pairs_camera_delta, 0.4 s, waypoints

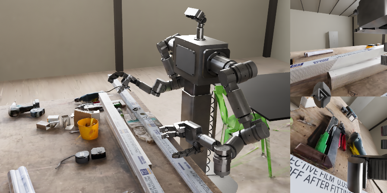R -191 -62 2288, -73 68 -4, 36 34 -87, 124, tips -60 -29 152, -103 -169 146, -79 -190 142, -6 -90 64. L 115 216 1540, -88 45 -18, -44 -58 68, 129, tips -62 47 147, -95 192 126, -74 219 119, -11 105 32. Camera 861, 0 -94 -34

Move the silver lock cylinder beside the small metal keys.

R: position x=-104 y=-58 z=-105 rotation rx=+7.9 ry=-12.3 rz=-11.1 grip=-1 thumb thumb_x=+0 thumb_y=+0 thumb_z=+0 | L: rotation rx=+0.0 ry=+0.1 rz=+0.1
